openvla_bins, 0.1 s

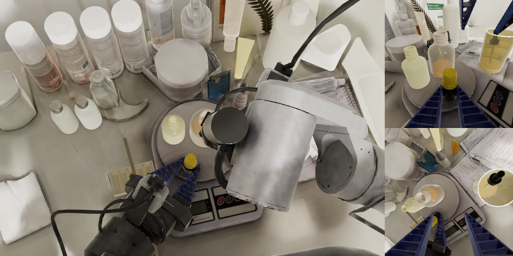R 66 25 778, -4 -3 100, 89 46 5, 57. L -3 63 857, 57 -68 45, 81 55 -19, 24. Camera 885, 0 -32 -95

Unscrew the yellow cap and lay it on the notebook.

118 129 129 117 131 150 115 128 128 128 127 128 128 25
